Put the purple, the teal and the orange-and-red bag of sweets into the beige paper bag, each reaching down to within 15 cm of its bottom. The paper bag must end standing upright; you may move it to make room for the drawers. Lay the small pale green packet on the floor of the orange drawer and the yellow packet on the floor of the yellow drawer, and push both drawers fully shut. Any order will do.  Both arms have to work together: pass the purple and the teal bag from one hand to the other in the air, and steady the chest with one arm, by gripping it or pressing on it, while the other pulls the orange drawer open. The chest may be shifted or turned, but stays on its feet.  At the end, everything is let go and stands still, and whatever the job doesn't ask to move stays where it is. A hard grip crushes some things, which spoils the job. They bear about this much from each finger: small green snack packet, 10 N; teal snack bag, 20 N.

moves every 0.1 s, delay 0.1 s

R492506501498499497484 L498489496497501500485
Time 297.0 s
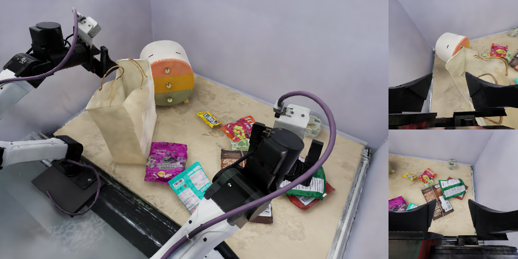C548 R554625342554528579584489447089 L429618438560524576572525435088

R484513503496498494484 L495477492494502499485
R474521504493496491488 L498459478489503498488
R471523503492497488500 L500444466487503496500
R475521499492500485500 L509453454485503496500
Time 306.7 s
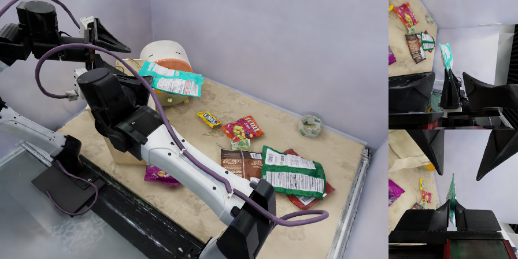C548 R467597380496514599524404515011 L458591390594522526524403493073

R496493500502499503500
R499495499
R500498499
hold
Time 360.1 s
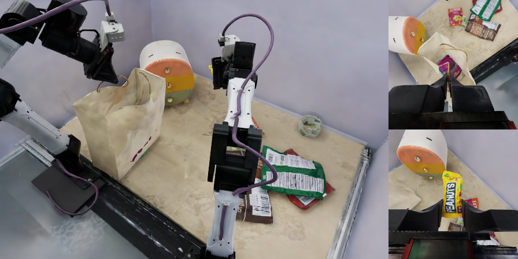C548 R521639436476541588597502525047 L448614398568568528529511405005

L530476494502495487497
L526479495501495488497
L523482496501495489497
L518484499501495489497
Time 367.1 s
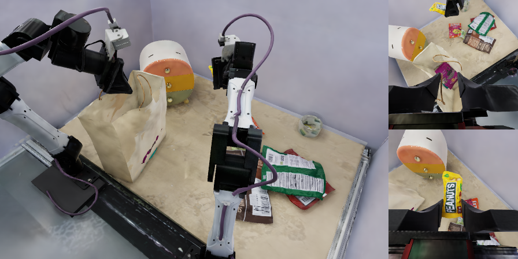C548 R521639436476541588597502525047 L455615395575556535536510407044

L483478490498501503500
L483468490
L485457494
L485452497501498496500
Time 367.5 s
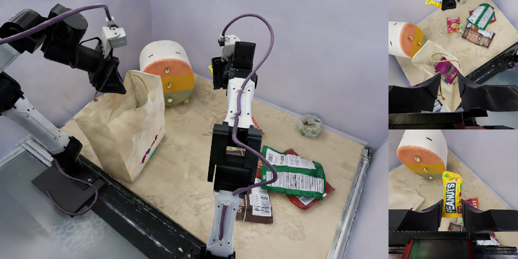C548 R521639436476541588597502525047 L451611391572562530532508405044

L482467516502494494460
L478486535503490493460
L476509554504486493467
L477513561506487488500
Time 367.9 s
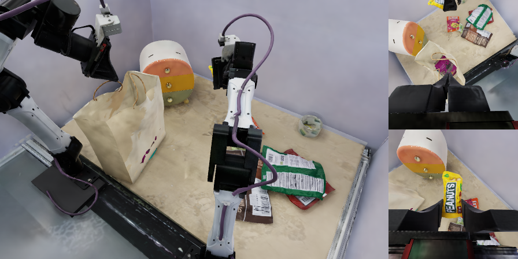C548 R521639436476541588597502525047 L445610397567566534540506409000

L488516560508491483500
L500522560511493483500
L510527560513496483500
L517529561516497484500
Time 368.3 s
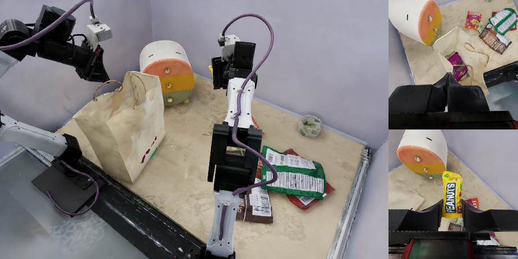C548 R521639436476541588597502525047 L435627415563564545558501418000

L517528561519496483500
L516524562521495483500
L514523564523493484500
L512523568523491485500
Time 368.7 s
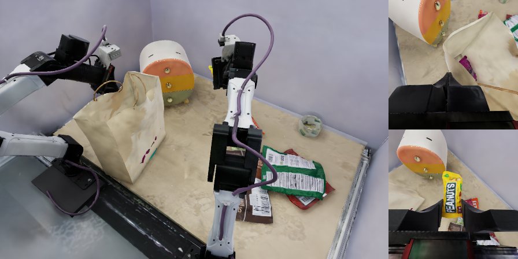C548 R521639436476541588597502525047 L435645426564559550563496423000

L500500500500500500500
L500500500500500500500
L501463488503503499500
L503466499508502495500
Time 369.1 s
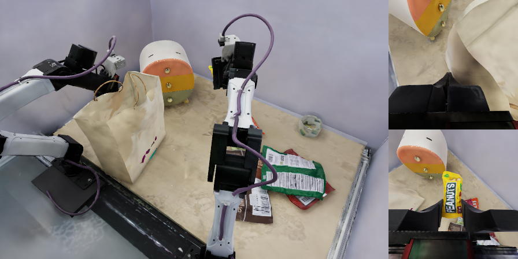C548 R521639436476541588597502525047 L436652426562564545563493423000

L501482502505500497500
L502482505506499497500
L503482506506499497500
L503481507507499497500
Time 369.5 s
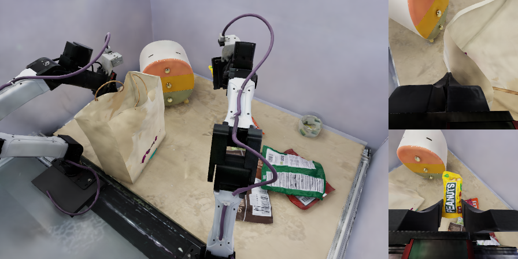C548 R521639436476541588597502525047 L435652424563564544562492422000

L502481508507499497500
L502483507506499498500
L501488506505499498500
L501493505504499499500
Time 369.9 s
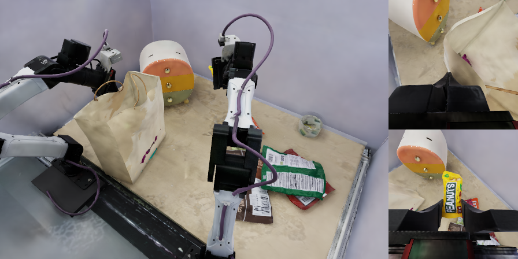C548 R521639436476541588597502525047 L435648425564561547563494422000

L501497504
L501498503
L501499502
hold
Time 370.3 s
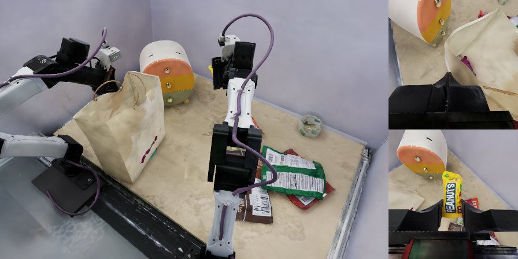C548 R521639436476541588597502525047 L436647426564560548563495423000

hold
L499502500
L499502499
L499503499
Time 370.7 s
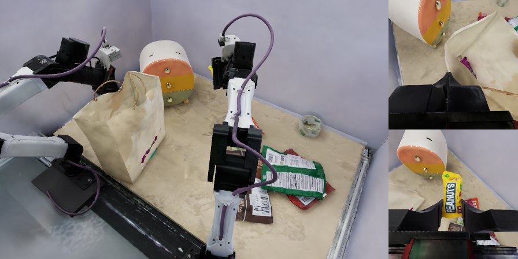C548 R521639436476541588597502525047 L436646426564559549563496423000

L499503499
L499503499
L499503499
L499503499
L499503500
L494501506501499500500
L488500513503499499500
L483498518504498498500
L482497521505499497500
L495506522506500496500
L507516525507501495500
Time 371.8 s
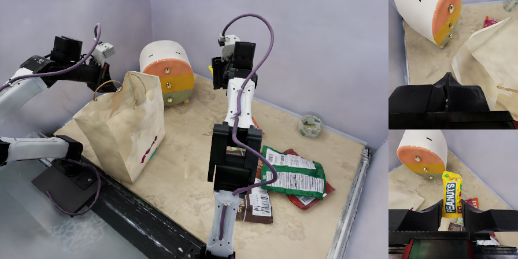C548 R521639436476541588597502525047 L429646433561556556569498427000

L517527530508500495500
L520528537510497494500
L522525542512495493500
L521522545513493492500
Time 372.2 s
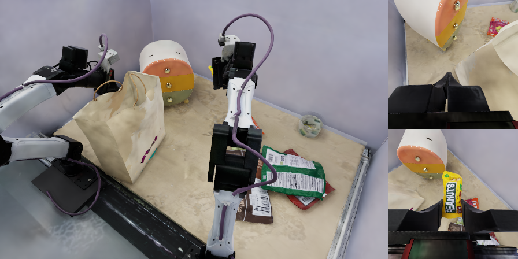C548 R521639436476541588597502525047 L433658441561553559569501427000

L521519545513492491500
L521516544513491490500
L522513539511493491500
L522510534510494492500
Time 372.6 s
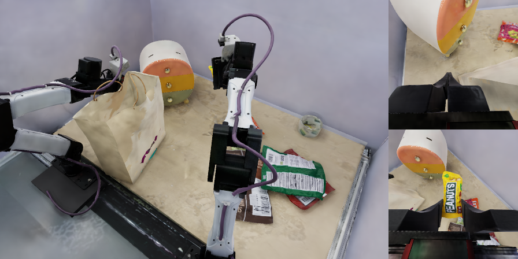C548 R521639436476541588597502525047 L438670451560548565572503431000

L521508529508495493500
L522507526508496493500
L519507523505497494500
L516506522504497495500
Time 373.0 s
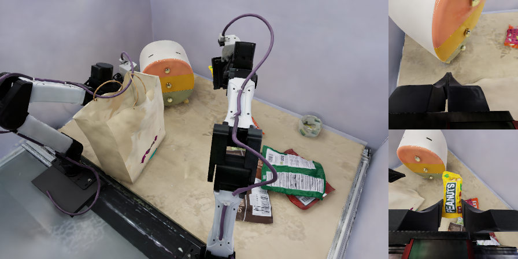C548 R521639436476541588597502525047 L444676458559544568574505433000

L513500522503498495500
L512495523503498495500
L507490525503498495500
L502484528504498495500
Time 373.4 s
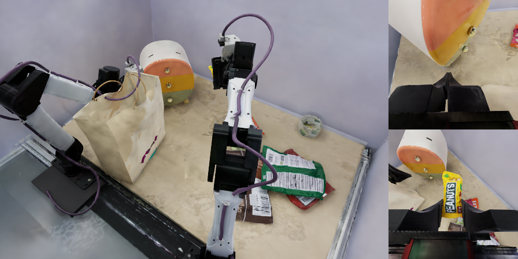C548 R521639436476541588597502525047 L446681462558545568574504433000

L497482530504498495500
L492484532504498495500
L493487533503499496500
L494489533503500497500
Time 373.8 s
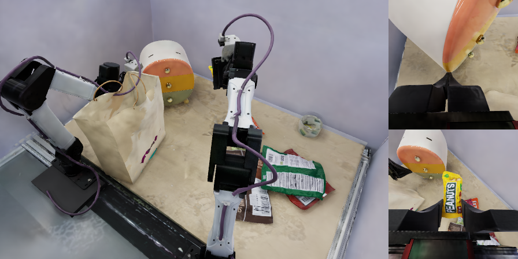C548 R521639436476541588597502525047 L444679469557543570577503436000

L495487537504500497500
L494485542505500497500
L496484545505500497500
L498483546505500498500
